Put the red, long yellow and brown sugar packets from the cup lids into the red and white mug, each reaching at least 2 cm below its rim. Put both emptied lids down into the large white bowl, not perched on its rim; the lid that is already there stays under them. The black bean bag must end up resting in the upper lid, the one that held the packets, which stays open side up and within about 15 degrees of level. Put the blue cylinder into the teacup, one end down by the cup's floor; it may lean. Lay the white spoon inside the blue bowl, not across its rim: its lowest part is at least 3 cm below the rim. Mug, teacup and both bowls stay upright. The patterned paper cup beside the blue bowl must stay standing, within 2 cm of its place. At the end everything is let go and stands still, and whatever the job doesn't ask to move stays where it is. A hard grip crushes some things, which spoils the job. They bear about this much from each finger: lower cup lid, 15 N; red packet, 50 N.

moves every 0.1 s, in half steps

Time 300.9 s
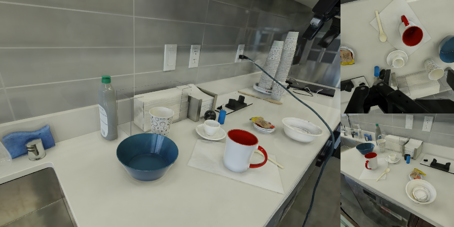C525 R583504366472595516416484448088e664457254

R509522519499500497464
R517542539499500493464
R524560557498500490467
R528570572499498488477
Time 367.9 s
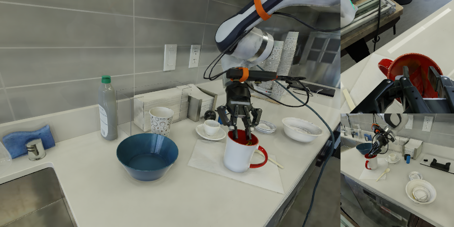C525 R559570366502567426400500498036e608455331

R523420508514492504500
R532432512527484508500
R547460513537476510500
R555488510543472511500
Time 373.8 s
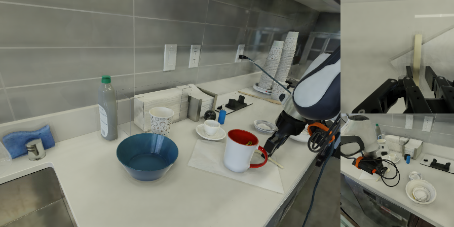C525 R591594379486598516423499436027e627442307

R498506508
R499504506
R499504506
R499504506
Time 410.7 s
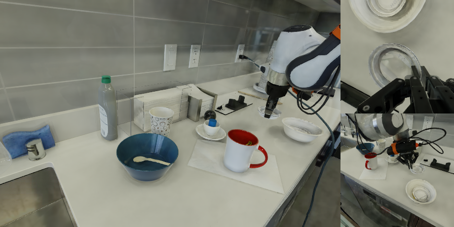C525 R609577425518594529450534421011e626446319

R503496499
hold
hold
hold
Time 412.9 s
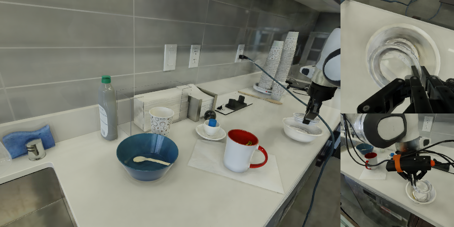C525 R641575414514597520449525418011e636442308

R506538520
R508534521
R508530521
R508530521
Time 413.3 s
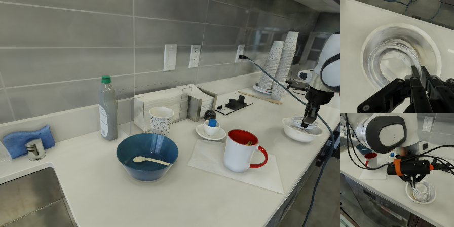C525 R641579414514597520449524417011e634443312

R508528521
R509522519
R509516519
R507512519
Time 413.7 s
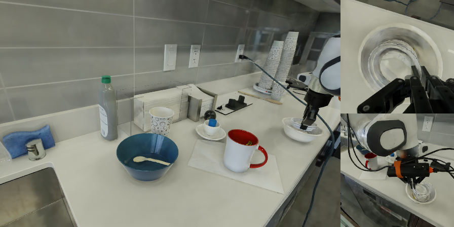C525 R641581414514597520449524417011e634444313

R507510519
R506508520
R506508516
R503508512
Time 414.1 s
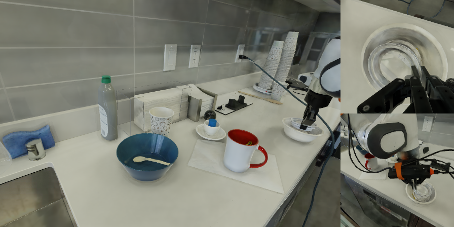C525 R642582415513597522449526418011e634444315

R498504508
R497500507
R498496505
R498496505
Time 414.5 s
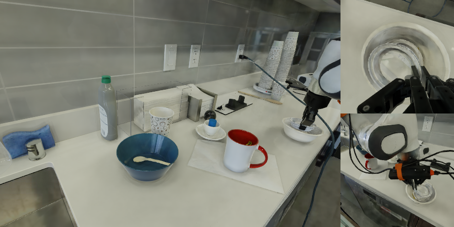C525 R642583416513596523449527418011e633444316

hold
hold
hold
hold
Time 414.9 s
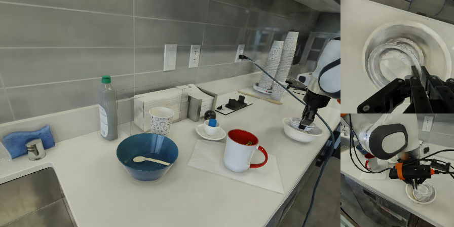C525 R642583417513596523449527419011e633444316

hold
R502508496
R501516498
R501516498
R500518500
R499518502
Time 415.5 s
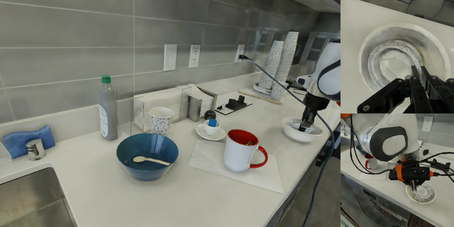C525 R642585416514597522448526418011e633445317

R498516504
R498514504
R498514504
R498512505
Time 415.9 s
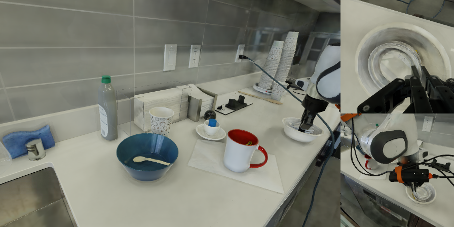C525 R642587415514597521448526418011e632445319

R499510506
R500506504
R500502504
R498500504
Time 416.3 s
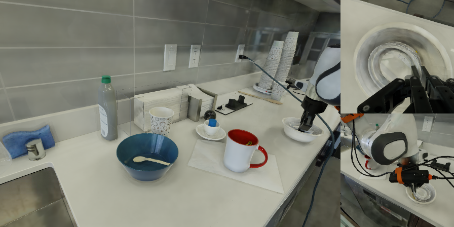C525 R642588416514597521448526418011e632446320

R498500504
R498500504
hold
hold
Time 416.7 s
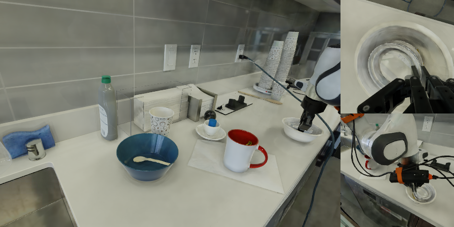C525 R642588416514596522448526418011e632446321

hold
hold
hold
hold
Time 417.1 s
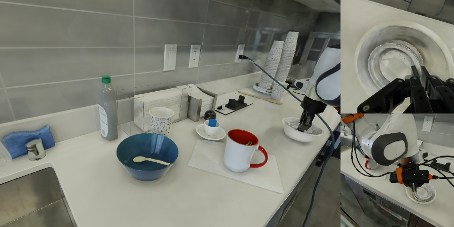C525 R642588416514596523449527418011e632446321

R501500498500500500510
R501500498500500500510
R501500498499500502508
hold
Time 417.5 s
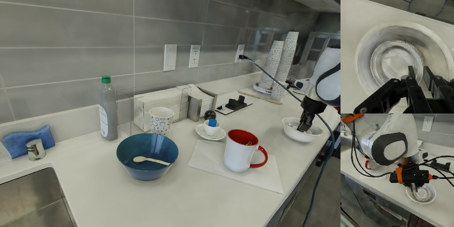C525 R642588416514596523449527418021e632446321

hold
hold
hold
hold
hold
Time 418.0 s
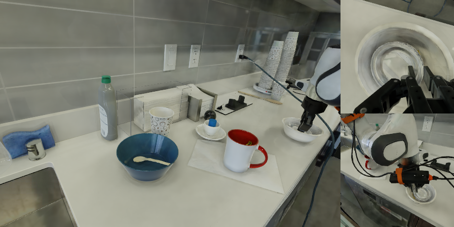C525 R643588416514596522448526419021e632446321

hold
R492456494
R488412488
R463398494498502504500
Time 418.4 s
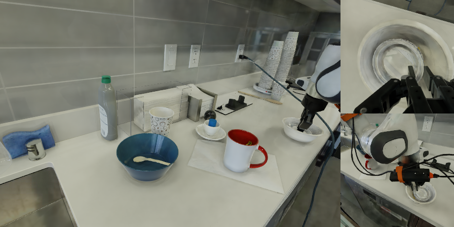C525 R641584417513596523448526419021e633445318

R442398498499504506500
R434418500498506508500
R422450508496506509540
R416476516494508508540
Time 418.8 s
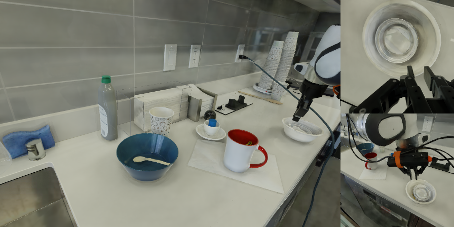C525 R632573418508597525446525420028e634443309

R410490523494510508540
R407498530494510508540
R405504534494512508536
R408506537494514508527
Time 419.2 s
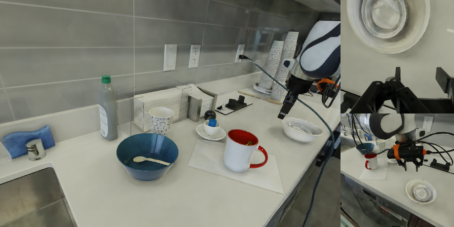C525 R618572421502597525443522421064e631443311

R407508539493514510518
R406508538493514510509
R406508538493512510500
R403508539494512508500
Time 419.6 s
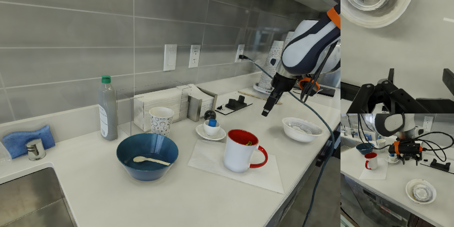C525 R606573425498597525439518423078e627445316

R403506539493512510500
R403506539493512510500
R401506538493512510500
R401508538493512510500
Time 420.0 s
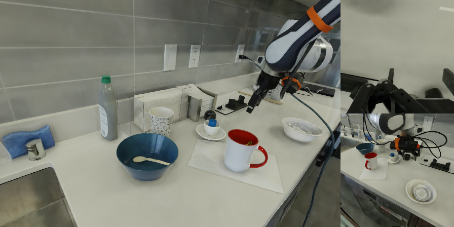C525 R591573431491596525435514426078e622447321

R399508537493512510500
R397508538493512510500
R397508538493512510500
R397508538493512510500
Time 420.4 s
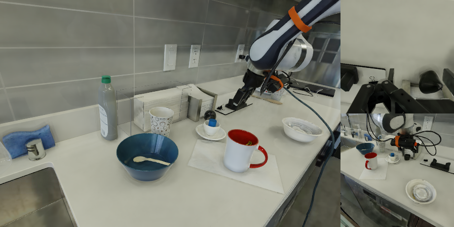C525 R579574435487596526431510428078e618450326

R397510538495512511500
R399510537495512511500
R405510534493512510500
R422508530494510508500
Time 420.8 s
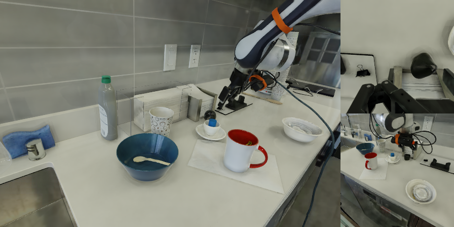C525 R564574440481595526428505431078e613453331

R436518524495508506500
R450524519494506504500
R458528516495506502500
R460526515497506503500
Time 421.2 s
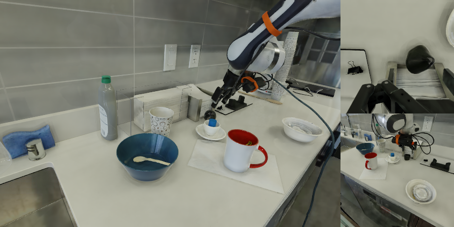C525 R559577442480595525427502432078e611456334

R463522514497506503500
R466518513497506503500
R467516514
R468514512
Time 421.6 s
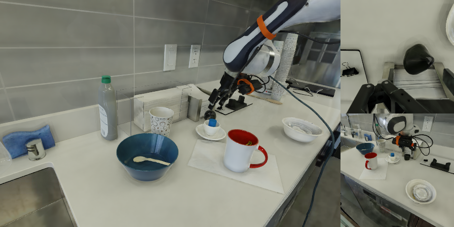C525 R556580443479595524426501433078e609458336

R468516512
R471512511
R474508508
R477504507
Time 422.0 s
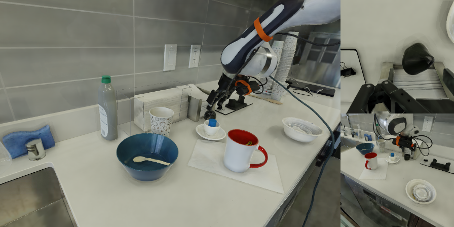C525 R555581444479595524426501433078e608459338

R480502506
R482502505
R482502505
R485502504
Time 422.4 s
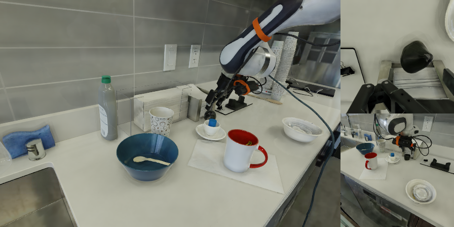C525 R554581444479595524425500434078e608460338

R489502504
R498502504
R504502502
R508500502
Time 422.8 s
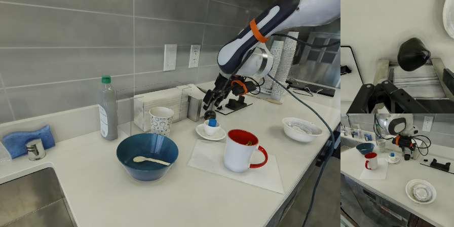C525 R552582445478594525425500434078e607461338

R507500499
R505498498
R502498496
R502498496
R502498496
